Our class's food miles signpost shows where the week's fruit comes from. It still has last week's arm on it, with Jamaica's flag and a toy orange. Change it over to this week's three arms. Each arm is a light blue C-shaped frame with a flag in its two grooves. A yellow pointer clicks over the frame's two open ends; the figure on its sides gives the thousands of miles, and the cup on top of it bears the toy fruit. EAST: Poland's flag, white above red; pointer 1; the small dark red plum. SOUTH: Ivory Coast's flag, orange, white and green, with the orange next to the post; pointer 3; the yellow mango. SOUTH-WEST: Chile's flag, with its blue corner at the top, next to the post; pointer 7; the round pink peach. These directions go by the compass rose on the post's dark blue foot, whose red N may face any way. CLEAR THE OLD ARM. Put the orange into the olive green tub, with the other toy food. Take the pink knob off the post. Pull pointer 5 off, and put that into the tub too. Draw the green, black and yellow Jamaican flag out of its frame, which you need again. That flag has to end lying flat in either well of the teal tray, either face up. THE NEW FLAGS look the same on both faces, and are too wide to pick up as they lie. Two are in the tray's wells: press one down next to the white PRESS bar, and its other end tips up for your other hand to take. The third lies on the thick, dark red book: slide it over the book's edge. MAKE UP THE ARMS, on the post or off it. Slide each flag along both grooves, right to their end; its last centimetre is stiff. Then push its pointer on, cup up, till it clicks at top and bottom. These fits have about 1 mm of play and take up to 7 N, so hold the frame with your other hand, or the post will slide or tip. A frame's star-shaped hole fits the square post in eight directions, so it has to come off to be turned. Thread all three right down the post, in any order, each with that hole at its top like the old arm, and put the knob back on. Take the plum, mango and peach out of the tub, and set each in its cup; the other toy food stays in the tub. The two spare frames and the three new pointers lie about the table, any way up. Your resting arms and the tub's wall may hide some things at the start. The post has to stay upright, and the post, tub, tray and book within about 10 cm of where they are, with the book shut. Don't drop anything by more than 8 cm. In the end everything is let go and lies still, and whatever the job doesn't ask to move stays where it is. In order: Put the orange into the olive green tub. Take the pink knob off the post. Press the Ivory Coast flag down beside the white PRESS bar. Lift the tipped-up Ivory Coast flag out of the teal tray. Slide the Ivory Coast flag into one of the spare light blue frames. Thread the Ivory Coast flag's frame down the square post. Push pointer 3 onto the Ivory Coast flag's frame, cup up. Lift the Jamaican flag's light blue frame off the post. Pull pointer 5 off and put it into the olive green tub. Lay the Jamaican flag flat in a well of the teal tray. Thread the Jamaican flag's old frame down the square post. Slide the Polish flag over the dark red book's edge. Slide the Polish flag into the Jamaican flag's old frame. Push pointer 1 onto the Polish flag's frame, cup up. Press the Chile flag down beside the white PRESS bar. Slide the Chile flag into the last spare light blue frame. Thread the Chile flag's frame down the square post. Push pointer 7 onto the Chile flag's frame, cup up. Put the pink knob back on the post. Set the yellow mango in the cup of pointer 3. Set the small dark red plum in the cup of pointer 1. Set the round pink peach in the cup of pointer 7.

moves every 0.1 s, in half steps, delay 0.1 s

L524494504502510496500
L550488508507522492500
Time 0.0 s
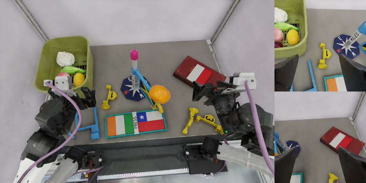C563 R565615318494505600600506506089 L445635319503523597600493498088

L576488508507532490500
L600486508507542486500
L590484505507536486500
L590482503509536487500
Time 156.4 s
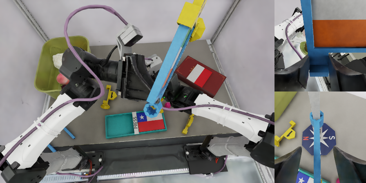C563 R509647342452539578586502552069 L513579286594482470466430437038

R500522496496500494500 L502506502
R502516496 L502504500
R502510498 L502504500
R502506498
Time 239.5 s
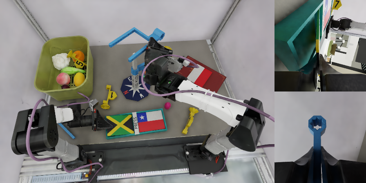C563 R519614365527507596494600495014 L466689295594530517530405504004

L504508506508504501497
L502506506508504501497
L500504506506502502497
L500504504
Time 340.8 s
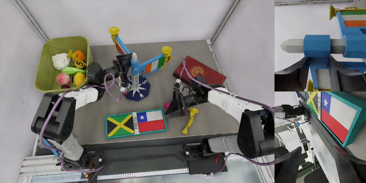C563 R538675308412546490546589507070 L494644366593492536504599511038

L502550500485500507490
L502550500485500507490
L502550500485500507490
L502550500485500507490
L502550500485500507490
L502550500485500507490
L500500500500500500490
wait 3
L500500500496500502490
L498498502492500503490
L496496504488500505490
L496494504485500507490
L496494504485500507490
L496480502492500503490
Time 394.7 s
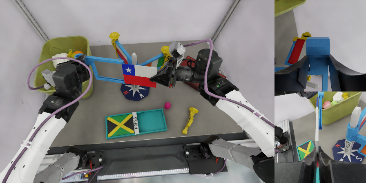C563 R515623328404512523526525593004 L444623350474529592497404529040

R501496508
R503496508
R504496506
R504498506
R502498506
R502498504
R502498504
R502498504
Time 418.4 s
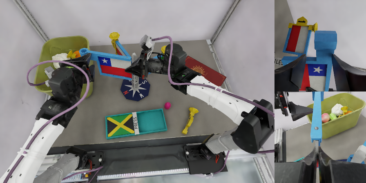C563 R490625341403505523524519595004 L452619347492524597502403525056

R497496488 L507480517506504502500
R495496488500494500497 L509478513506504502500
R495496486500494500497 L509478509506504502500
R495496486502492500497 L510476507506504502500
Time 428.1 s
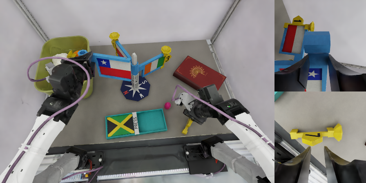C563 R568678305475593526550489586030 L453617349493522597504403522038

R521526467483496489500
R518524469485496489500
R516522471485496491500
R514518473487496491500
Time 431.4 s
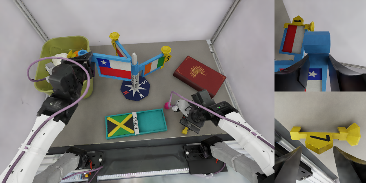C563 R570690300480597516547495588070 L453617349493522597504403522038

R489514511
R489516511
R489514511
R491508509
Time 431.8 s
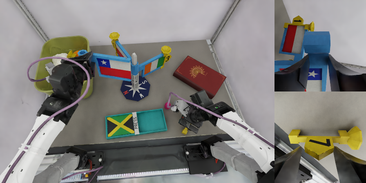C563 R569692301480597516547495588070 L453617349493522597504403522038

R491502509
R493500508
R496500506
R496500506
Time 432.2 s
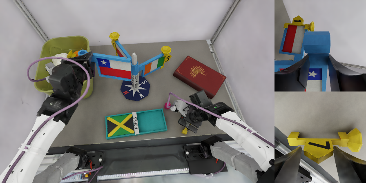C563 R569693301479596517547495588070 L453617349493522597504403522038

R496500504
R496498504
hold
hold
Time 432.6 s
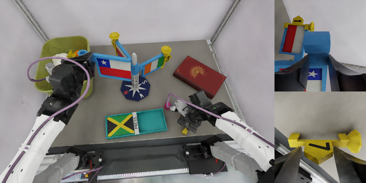C563 R568693302479596517547495588070 L453617349493522597504403522038

hold
hold
hold
hold
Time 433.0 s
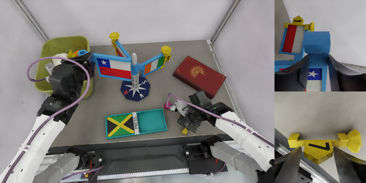C563 R568693302479596518548494588070 L453617349493522597504403522038

hold
R500500500500498500460
R500500500500498500460
R500500500500498500460
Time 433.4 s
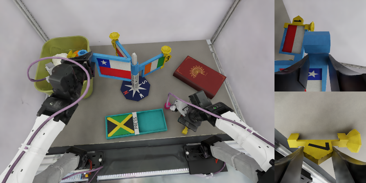C563 R568693302480596518548494588054 L453617349493522597504403522038

R500500500500498500460
R500500500500498500460
R500500500500498500460
R505488488494498498490
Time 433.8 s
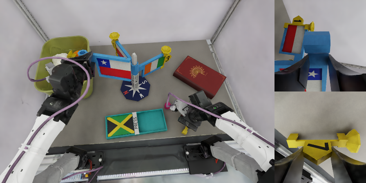C563 R568693302480596518548494588054 L453617349493522597504403522038

R510474477490498495490 L502500500
R503448492496496498490 L504496500502502498490
R493424512506492502490 L506494502
R491432519510492505490 L506494502
R480438529517484507490 L508496503504504496490
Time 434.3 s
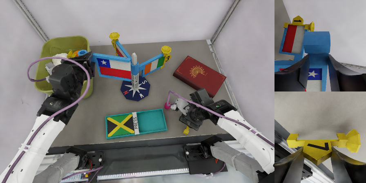C563 R568685303479596519547492588054 L453617349493522597503403522038

R470446530521474508490 L510498505504506494490
R455446539529466510490 L514502507507510492490
R446444546535462515490 L514502507507510492490
R442446550539462515490 L513500509509510493490
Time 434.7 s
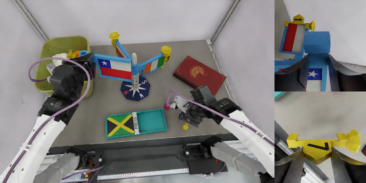C563 R564679306473593525535485593054 L454619349496522597502403522038

R438444553541462517490 L516496507509512493490
R432440555543460517490 L516496507509512491490
R430434557545460519490 L516496507509512491490
R428428555547460520490 L517498507509512491490
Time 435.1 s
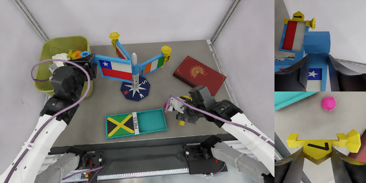C563 R558676310465588532521473594054 L455620349500521598500402521038

R424424552547460520490 L517496507509512491490
R422418548549460520490 L517496507511514491490
R422414544549460522490 L516494505511514493490
R423410542550462522490 L516494505511514493490
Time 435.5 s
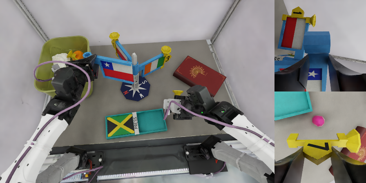C563 R548669314453579540503456590054 L456622350505519598498402520038

R423406538552462522490 L516494503511514493490
R421402536552462522490 L516494503511514491490
R421398532554464522490 L516496501511514491490
R424394528554464522490 L516496501511514493490
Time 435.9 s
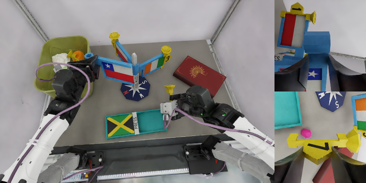C563 R540662317441568544491440579054 L457624350510518598496402518038

R424388524554466524490 L516494501511514493490
R426386521556466524490 L516494501511514493490
R427382517556468524490 L514494501511514491490
R427378511558468524490 L514494499511514491490
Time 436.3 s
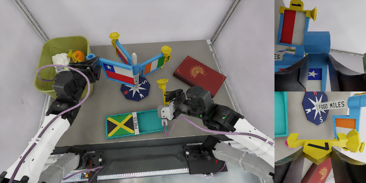C563 R533654317431556546484426566054 L458626350515516598494402517038

R429376505558468524490 L516494497511514491490
R432374501558468526490 L518492495511516491490
R436376497556470526490 L520490496513516491490
R452394498544478523490 L516490497511514493490
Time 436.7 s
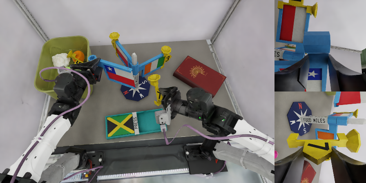C563 R524645317421542545479413546054 L459627350520514597492402516038

R454404493541478521490 L518490495511514493490
R459412489537480521490 L519488493508514495490
R457416487535480519490 L519488493508512495490
R465426489529484518490 L516490495508510495490
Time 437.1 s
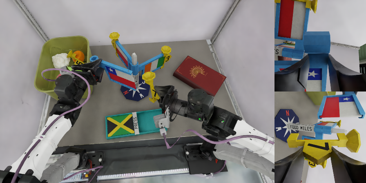C563 R518637314414531541480406528054 L461628349526511596490402514038

R469436492525486516490 L516492495506510494490
R473442492521488516490 L516492495506510496490
R473446490519488513490 L517490493506510496490
R473450490517488513490 L517490493506510496490
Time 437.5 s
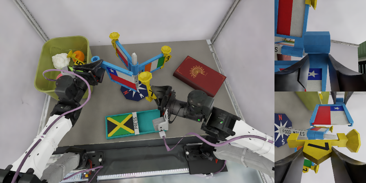C563 R515634313412527538480404521054 L462628348529510595489402513038

R477452492515490513490 L517492493506508496490
R477454492515490513490 L517492493506508496490
R477454490515490513490 L517492493506508496490
R479456492513492513490 L514492495506508498490
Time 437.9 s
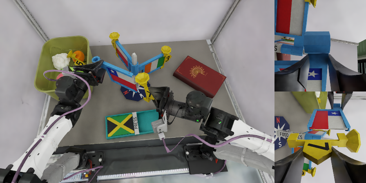C563 R513633312410526536479404517054 L462628348530509595488402513038

R484458495511494513490 L514490495504508498490
R488460499509496513490 L512490497504506498490
R490462501509496513490 L512492497504506498490
R492462501509496513490 L510492497504506498490
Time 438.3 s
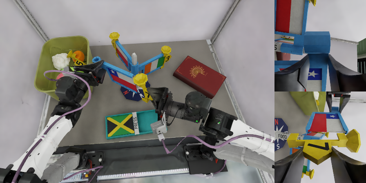C563 R512633311410525535479403516054 L463628348531509595488402513038

R492462501509496511490 L510492497504506498490
R494466502507498511490 L510492499
R496474502505500508490 L506494498
R498480502504500506490 L504496498
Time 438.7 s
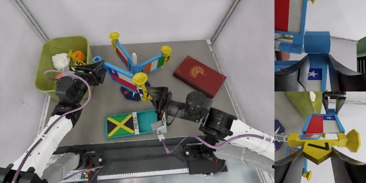C563 R511630311408521534483402513054 L463628347533507594487402512038

R500486502 L504496498
R500492500
R500496500
hold
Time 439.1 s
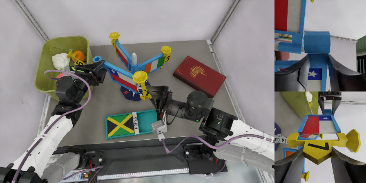C563 R511628311408518534485402511054 L464627347534507594487401511038

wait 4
R496502506
R491502509
R489502513
R489500513
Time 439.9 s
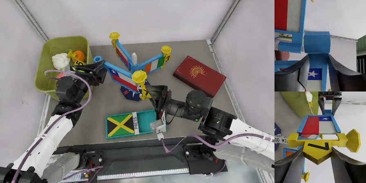C563 R510629311408519534484402512054 L464627347534507594487401512038

R487496513502500502490
R487494513
R491494511
R497494508
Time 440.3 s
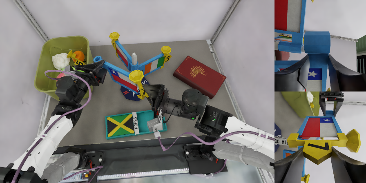C563 R507630313408520533483402512054 L464627347534507594487401511038

R502492504
R502492504
R502494504
R502494504
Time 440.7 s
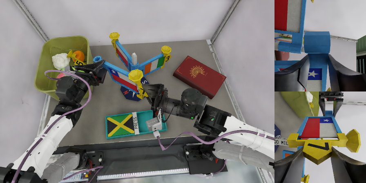C563 R507629313408519534484402512054 L464627347534507594487402512038

R502494504
R502496502
hold
hold
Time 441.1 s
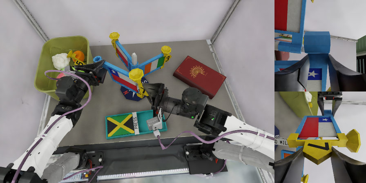C563 R507629314408518534485402511054 L464627347534507594487402512038

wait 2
R496502502502502500490
R492502505
R489504509
R489508513
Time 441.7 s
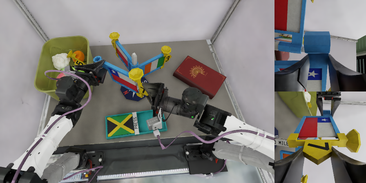C563 R506629314408518534485402511054 L464627347534507594487402512038

R491504509
R496500506
R498500504
hold
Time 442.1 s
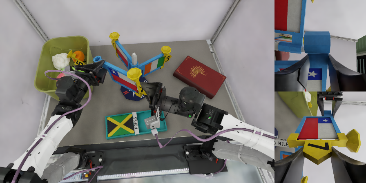C563 R505629315408518534485402510054 L464627347534507594487401512038

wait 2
R496502504
R493502508 L502498498
R493504508 L504496496500502500490
R493504508 L508496495500504500490
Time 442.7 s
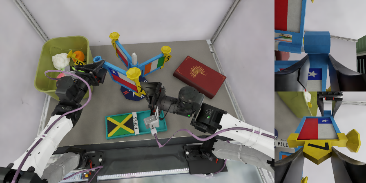C563 R504630316408518534485402510054 L464627347534507594487401512038

R495506508 L515492491502508500490
R495508508 L521488488502512498490
R493510508 L523488486502514498490
R493510508 L527486484504516496490
